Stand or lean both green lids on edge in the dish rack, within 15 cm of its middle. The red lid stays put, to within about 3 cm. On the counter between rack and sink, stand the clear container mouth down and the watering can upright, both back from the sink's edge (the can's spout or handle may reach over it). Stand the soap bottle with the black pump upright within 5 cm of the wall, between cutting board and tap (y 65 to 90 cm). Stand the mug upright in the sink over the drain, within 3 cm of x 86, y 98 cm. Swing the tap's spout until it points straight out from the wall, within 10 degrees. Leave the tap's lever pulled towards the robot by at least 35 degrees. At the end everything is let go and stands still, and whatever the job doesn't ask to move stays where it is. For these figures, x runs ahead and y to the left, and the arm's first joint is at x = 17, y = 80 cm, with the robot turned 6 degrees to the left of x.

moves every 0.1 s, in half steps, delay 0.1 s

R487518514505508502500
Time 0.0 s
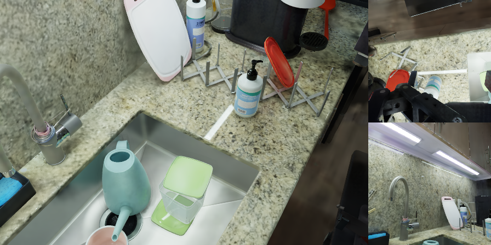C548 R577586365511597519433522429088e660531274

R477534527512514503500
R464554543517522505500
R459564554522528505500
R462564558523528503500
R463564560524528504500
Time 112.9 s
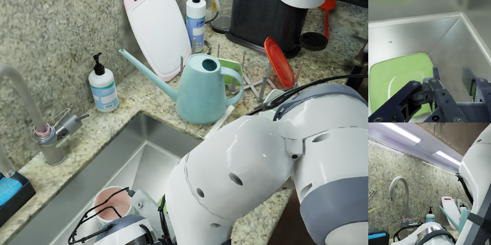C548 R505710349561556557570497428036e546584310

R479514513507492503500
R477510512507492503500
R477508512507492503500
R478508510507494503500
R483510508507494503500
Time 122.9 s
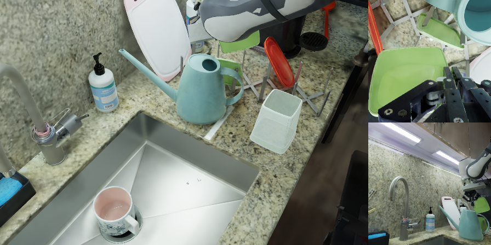C548 R523632444518589543402519502006e588536333

R490538587497544536494
R489542589497544536494
R488550587496540533494
R488556582495538531494
R485546563496528524494
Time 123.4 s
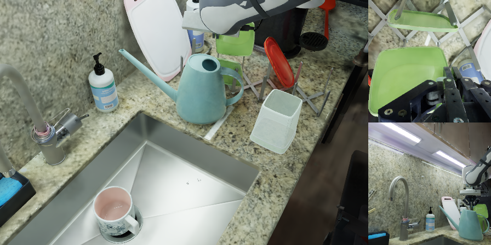C548 R524642459509592538404498529006e584544342

R484548547496518518494
R484544532499510513494
R485534520498506510494
R487530514497504507494
R489524510498502505494
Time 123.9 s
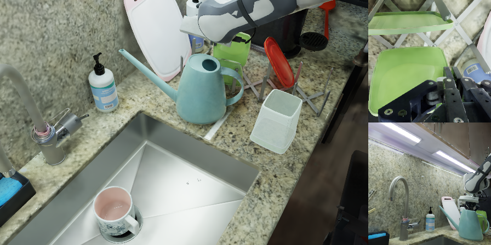C548 R523653465506593537408491538006e581552348

R491518511
R492516509
R492506509
R492504509
R492502509
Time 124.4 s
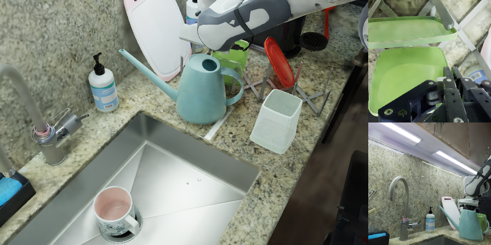C548 R523658466506593537408491538006e580555350

R492506508
R494508508
R494506508
R494500508
R492494508
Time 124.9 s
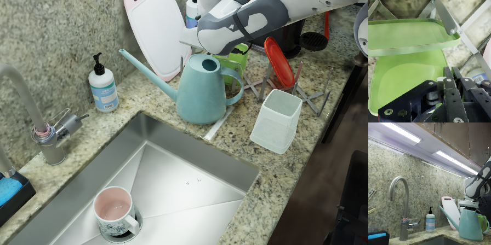C548 R523661466506593537408491538006e579556351

R492490508
R492488508
R493490506
R497494503
hold
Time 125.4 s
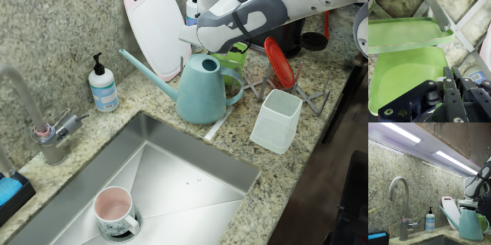C548 R522660467504593537409488540006e579556351

hold
R503502497
R503502497
hold
hold
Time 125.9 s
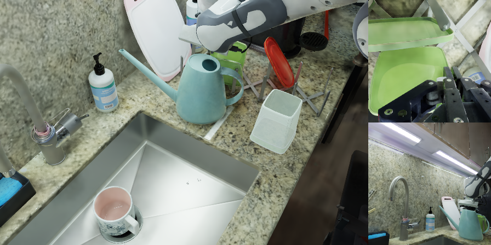C548 R522660467504593536409489539006e579557351

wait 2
R504504502
R505508502502502501494
R505508502
R504508502
R502504501502502501516
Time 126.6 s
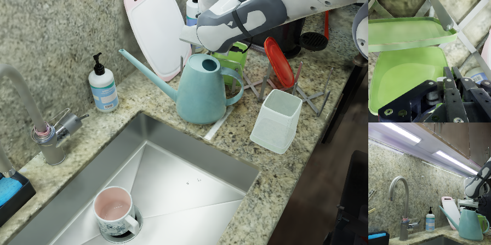C548 R523661467504593536409489539006e579557351

R502502501502502501516
R501500503502502501515
R501500503502502501506
R497472492
R494446484
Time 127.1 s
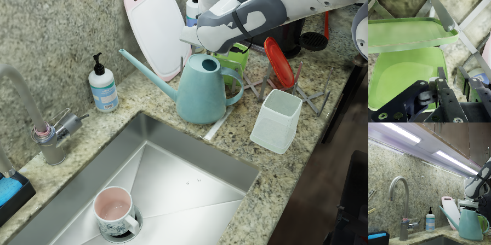C548 R523661467505593536409490539022e580556351

R490416474
R491394461
R496402459
R502420460
R513454466
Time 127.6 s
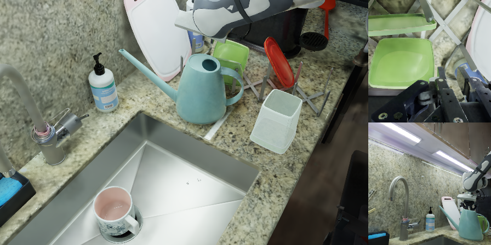C548 R519648466502593537409487538022e581552348

R518480473
R520494478
R519496482
R516494483
R514492484
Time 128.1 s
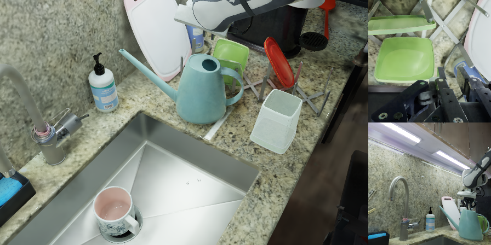C548 R519645464503593536409488539022e582549346

R510492487
R508492492
R505496498
hold
R500502504
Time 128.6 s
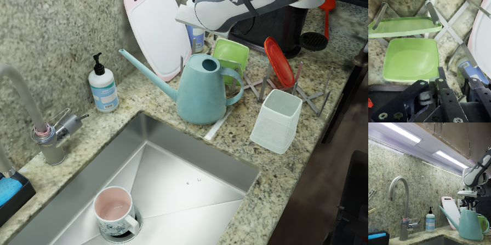C548 R521643461504593536409489540022e582547344

R498502504
R496502505
R496502505
R496502505
R496502505
R496502505
R496502505
R496502505
R496502505
R496502505
R496502505
R497502503
R497502503
hold
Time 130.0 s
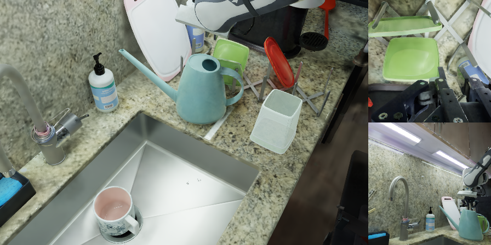C548 R521643462505593536409489540022e582547344

hold
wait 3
R489490476502496501500
R474480454502490501500
R462468431504486500500
R457460414505482502500
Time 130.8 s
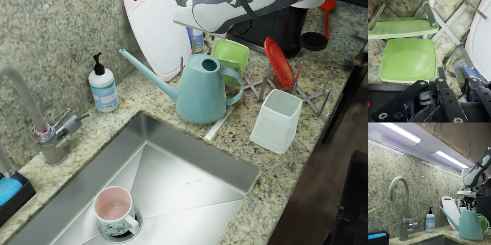C548 R518643460504593537408489538022e582547344

R460456402505482502500
R478466421503486503500
R482468420503486503500
R481468420505484502500
R474466410505482502500
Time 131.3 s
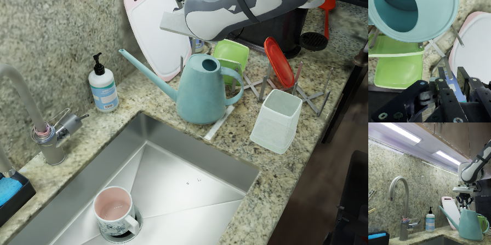C548 R509637448501592540405489528022e582541337

R482474422503486503500
R480474417503486503500
R478474416505486504500
R472472409505484502500
R481478424505486504500
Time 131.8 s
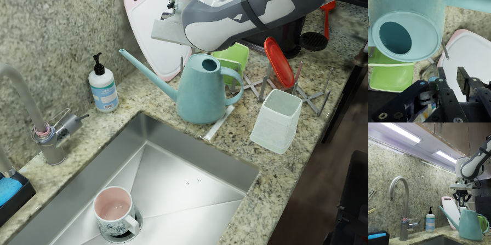C548 R502632436498590543403488520022e584537330

R478478421505486504538
R477478418505484502538
R470478408505484502535
R480482421503486503525
R478484421503486503515
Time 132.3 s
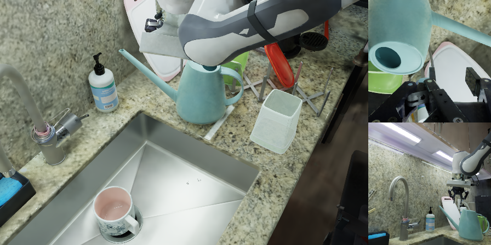C548 R494628424494588546401488511050e586533325

R479484419504486502506
R471482411505484502500
R481486424504486502500
R480488421504486502500
R479488419505486502500
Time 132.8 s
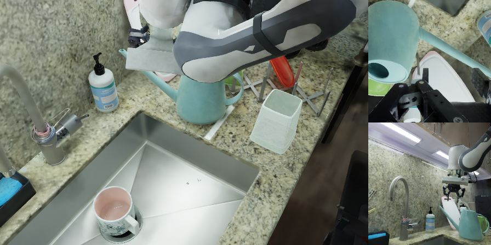C548 R486626412491587549401488502060e587531320

R471488411505484502500
R481490424503488503500
R479490423504488502500
R478490421504486502500
R473490412506484501500
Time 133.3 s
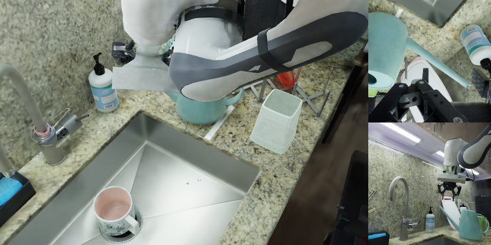C548 R479624400487585551401488495060e587530316

R483492425504488502500
R483492423504488500500
R482490422504488500500
R477490413505486498500
R487492429503490497500
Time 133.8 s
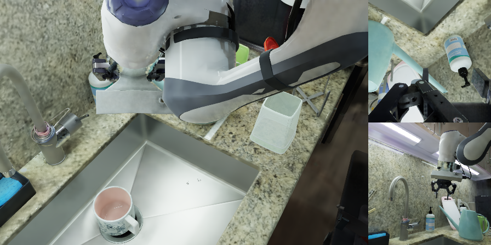C548 R471622387482583553402487486060e587529313

R484490427503490497500
R480486426505488498500
R471484417507488499500
R480486435505490498500
R477486433505490498500
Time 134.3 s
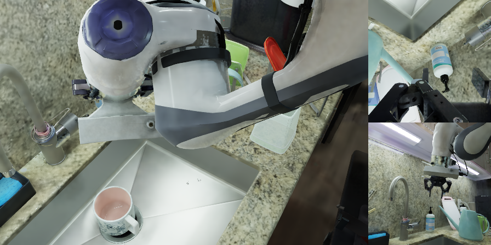C548 R464621373479581555403489479060e586529310

R471484433508490497500
R463484425508488497500
R470490439508490497500
R464494436508490497500
R458496436508490497500
